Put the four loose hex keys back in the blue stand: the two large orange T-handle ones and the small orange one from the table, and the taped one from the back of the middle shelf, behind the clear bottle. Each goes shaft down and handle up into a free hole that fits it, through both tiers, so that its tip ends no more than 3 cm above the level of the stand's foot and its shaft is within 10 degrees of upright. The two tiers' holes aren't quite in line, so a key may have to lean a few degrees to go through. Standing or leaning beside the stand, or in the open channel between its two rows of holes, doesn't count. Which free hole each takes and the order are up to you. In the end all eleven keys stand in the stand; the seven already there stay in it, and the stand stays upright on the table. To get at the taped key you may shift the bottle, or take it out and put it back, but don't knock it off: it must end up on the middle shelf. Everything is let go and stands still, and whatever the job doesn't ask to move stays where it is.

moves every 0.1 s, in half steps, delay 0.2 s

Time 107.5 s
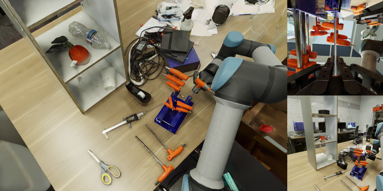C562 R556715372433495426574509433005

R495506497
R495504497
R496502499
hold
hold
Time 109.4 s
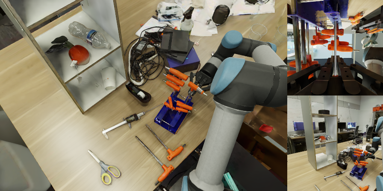C562 R551716370434515427574500433005

R485512492512500478495
R488510493511500482495
R492514494509500487495
R497518497506500492495
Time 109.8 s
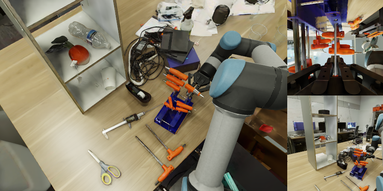C562 R549717369435524427574496433005

R501522498505500494495
R504524499
R504526499
R504526499
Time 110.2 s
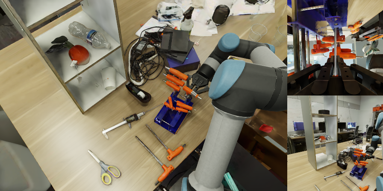C562 R548720368436528428574494433005

R504524499
R504518499
R504514499
R504512499
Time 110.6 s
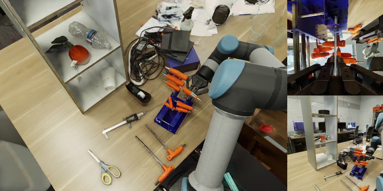C562 R548723368436529429574495432005

R504510499
R504508499
R504508501
R504510501
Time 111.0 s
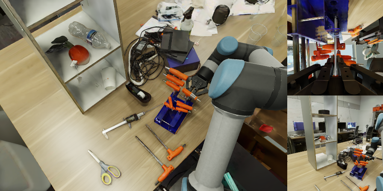C562 R548725368436529428574495432005

R504512501
R504514501
R500500500
R500500500
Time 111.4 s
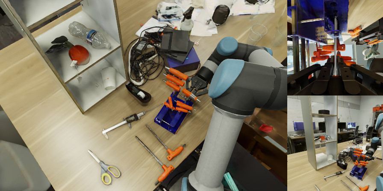C562 R548725368437529428574495433005

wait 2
R502496499503500503495
R504494499504500505495
R504496501502500506495
R504496501499500504495
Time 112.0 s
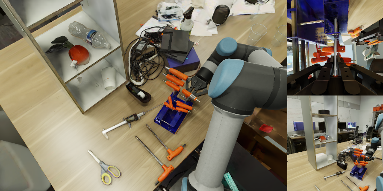C562 R548726368437529428574495433005

R503496503495500504495
R504498505494500500495
R502498506493500498495
R502500506494500493495
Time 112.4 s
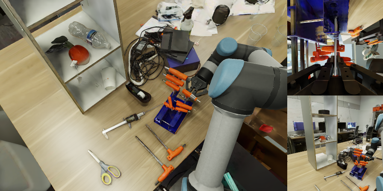C562 R548726368436528428574496433005

R499500504495500491495
R499500502499500490495
R498500501503500491495
R500500500506500492495
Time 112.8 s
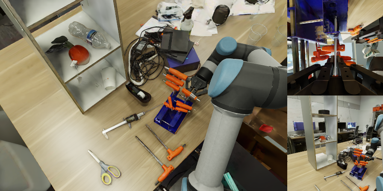C562 R548725368437527427574493433005

R501498498508500493495
R501498498511498497495
R503498497513498500495
R505496496512498505495
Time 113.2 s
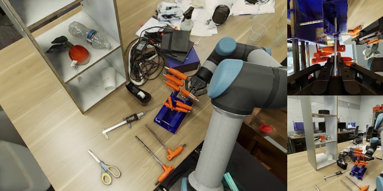C562 R547726368437530428573492433005

R506496498509500508495
R508496498505500511495
R509498502500500513495
R509498503495500512495
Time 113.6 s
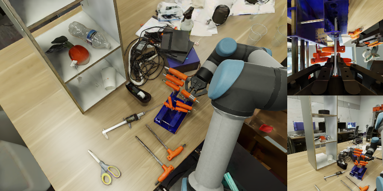C562 R547726368437532429574496433005

R508500506490502509495
R507500508487502506495
R505500509487502500495
R503500510486502496495
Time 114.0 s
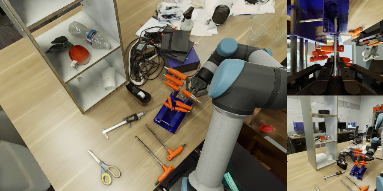C562 R548726367436528428574498433005

R502502506492500494495
R501502504498500492495
R500504500504500493495
R501504498508500493495
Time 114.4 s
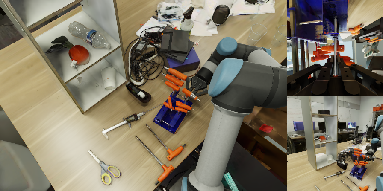C562 R548726368436525428574494433005

R501502498509500495495
R502500499507498496495
R502502499
R502504499
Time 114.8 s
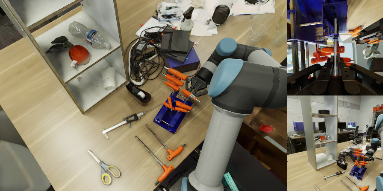C562 R548726368436528428573494432005

R502506499
R502508499
R504508501
R504510501
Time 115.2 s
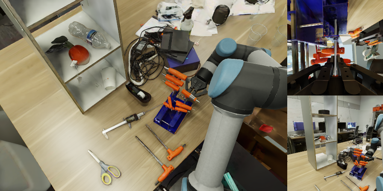C562 R548727368437529428574494433005

R504508501
R504510499
R502510499
R502510499
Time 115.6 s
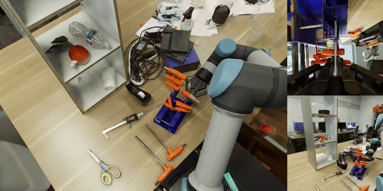C562 R548728368437529428574495433005

R502510499
R504510499
R504510499
R504510499
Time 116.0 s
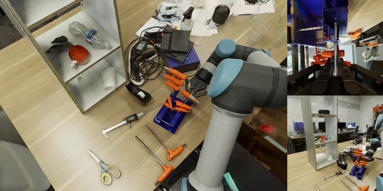C562 R548729368437530428574495433005

R504510499
R504510499
R504508499
R502506499
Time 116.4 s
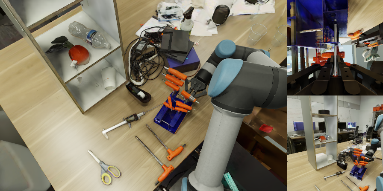C562 R548730368437530428574495433005

R502504501
R502504501
R502502501
R502502501
hold
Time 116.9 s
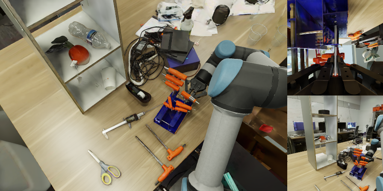C562 R548730368437529428574494433005

hold
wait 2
R502498499501502502515
R502498499501502502515
R500500500501502502515
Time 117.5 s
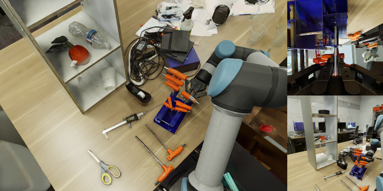C562 R548731368437529428574494433005

R500500500500500500515
R499500498500500500509
hold
hold
